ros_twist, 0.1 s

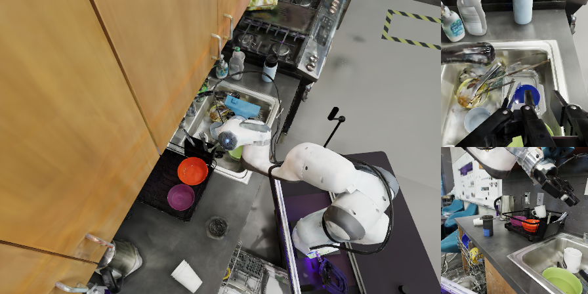R 499 245 393, 70 -32 -64, -47 -88 -6, 26. Camera -182 421 1445, 45 -4 -89, -10 -99 0

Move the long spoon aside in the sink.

twist: {linear: {x: 0.137, y: -0.098, z: -0.133}, angular: {x: 0.77, y: 0.53, z: -0.96}}
gripper: {position: 0.026}
